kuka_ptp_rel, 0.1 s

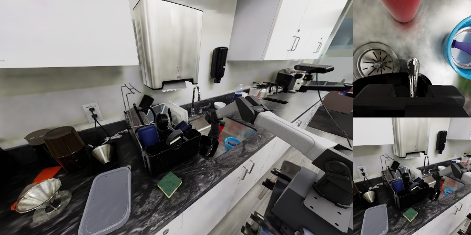R joints -13 174 134 -43 13 55, 496 -117 40, 6 -23 -97, -93 -36 3, 17. Camera 84 463 620, 75 -47 -47, -53 -84 -1

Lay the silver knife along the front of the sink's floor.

PTP_REL {A1 -0.01, A2 -0.12, A3 -0.39, A4 0.28, A5 0.00, A6 0.20}
GRIP(0.0)
